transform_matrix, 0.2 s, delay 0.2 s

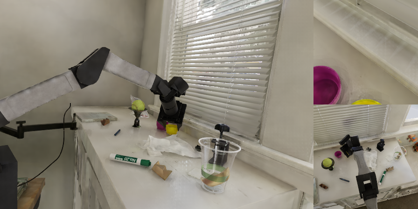R 635 -98 32, 73 35 -59, 44 -90 1, 57. Camera -34 -647 248, 71 69 -14, 71 -70 10
matrix: 0.525 0.437 0.730 0.635 0.263 -0.900 0.349 -0.098 0.809 0.009 -0.588 0.032; gripper: 0.057

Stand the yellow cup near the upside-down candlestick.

matrix: 0.527 0.444 0.725 0.634 0.266 -0.896 0.356 -0.098 0.807 0.005 -0.590 0.033; gripper: 0.052
